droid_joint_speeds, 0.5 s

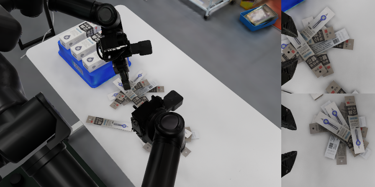R joints -12 -61 18 -116 -145 58 -87, 319 -296 113, 11 0 -99, -1 -100 0, 46. L joints -83 14 -95 -70 128 60 50, 464 -15 83, 15 -8 -99, -58 -81 -3, 46. Camera -43 -610 1064, 42 43 -80, 72 -69 1

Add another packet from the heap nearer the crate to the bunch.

[0.00, 0.00, 0.00, 0.00, 0.00, 0.00, 0.00, 0.52, -0.22, -0.22, -0.31, -0.05, -1.40, 0.21, -1.67, 0.51]
